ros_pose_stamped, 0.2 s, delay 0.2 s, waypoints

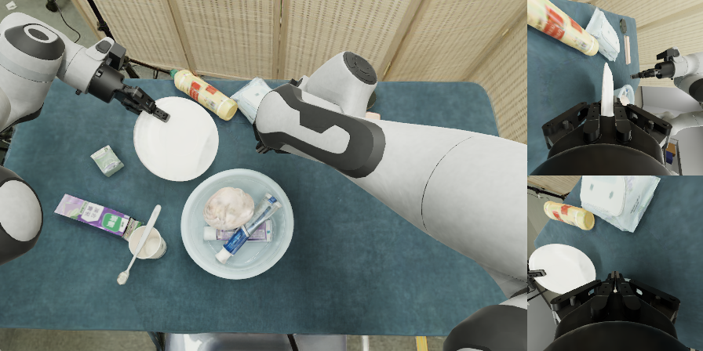R 589 29 139, -4 46 -88, -26 -86 -44, 1. L 631 279 167, -21 -82 -53, -22 -48 85, 8. Camera 234 -8 851, 37 4 -93, 11 -99 0
right_pose: {position: {x: 0.5886, y: 0.0294, z: 0.1395}, orientation: {x: -0.963, y: 0.126, z: 0.049, w: 0.235}}
right_gripper: {position: 0.0012}
left_pose: {position: {x: 0.6305, y: 0.2791, z: 0.1674}, orientation: {x: 0.860, y: -0.150, z: -0.037, w: 0.486}}
left_gripper: {position: 0.0083}

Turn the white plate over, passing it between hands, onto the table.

right_pose: {position: {x: 0.5322, y: -0.0069, z: 0.2395}, orientation: {x: -0.827, y: 0.297, z: 0.186, w: 0.439}}
right_gripper: {position: 0.0000}
left_pose: {position: {x: 0.5918, y: 0.2648, z: 0.3074}, orientation: {x: 0.791, y: -0.325, z: 0.115, w: 0.505}}
left_gripper: {position: 0.0000}
